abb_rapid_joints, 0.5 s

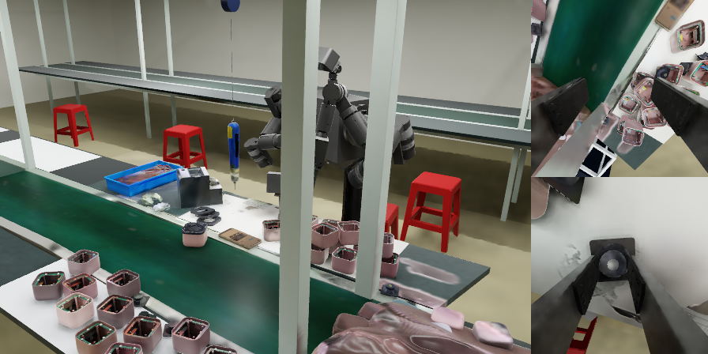R joints 149 -112 7 86 50 -99 -125, 253 17 37, 13 13 -98, 71 -71 0, 30. L joints -159 -67 126 -109 -64 132 -19, 423 383 309, 23 -2 -97, -63 -76 -14, 67. Camera 1340 1479 853, -53 -78 -34, -83 56 0
T_ROB_R: MoveAbsJ [148.7,-111.9,6.5,86.1,49.9,-99.2,-124.9], vmax, fine, tool0;
T_ROB_R: g_MoveTo 29.6;
T_ROB_L: MoveAbsJ [-158.9,-67.2,125.5,-108.6,-64.3,131.9,-19.3], vmax, fine, tool0;
T_ROB_L: g_MoveTo 66.9;

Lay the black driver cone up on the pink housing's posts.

T_ROB_R: MoveAbsJ [150.6,-112.8,9.2,87.5,51.5,-102.0,-124.2], vmax, fine, tool0;
T_ROB_R: g_MoveTo 14.7;
T_ROB_L: MoveAbsJ [-160.8,-69.6,128.2,-101.0,-65.9,129.2,-21.7], vmax, fine, tool0;
T_ROB_L: g_MoveTo 66.3;
